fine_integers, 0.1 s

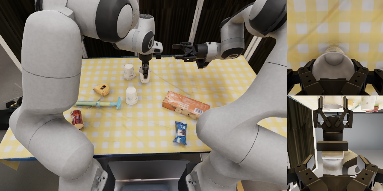R 557 -129 213, -6 100 0, -100 -6 1, 85. L 556 23 66, -1 0 -100, -100 -5 1, 69. Camera -196 -2 739, 65 3 -76, 4 -100 -1
55725,-12906,21336,-12467,11870,12591,8490,55638,2318,6635,22768,-21551,-109,6901

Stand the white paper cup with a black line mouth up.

55740,-12902,21326,-12465,11858,12607,8500,55735,2308,6261,22805,-21569,-86,6900
